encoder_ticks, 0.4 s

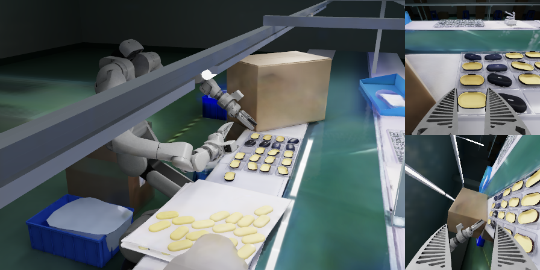R joints -52 -57 -41 -80 106 -56 47, 514 -46 191, 18 98 2, 29 -4 -96, 99. L joints 127 48 -43 -131 -71 50 15, 485 450 76, 79 2 -62, 2 -100 0, 64. Camera 971 -1660 803, -33 88 -34, 94 35 0
1456,1404,1581,1143,3249,1411,2579,99,3489,2597,1564,558,1236,2620,2217,64

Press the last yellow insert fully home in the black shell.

1456,1404,1581,1143,3249,1411,2579,100,3512,2578,1507,512,1191,2663,2234,100
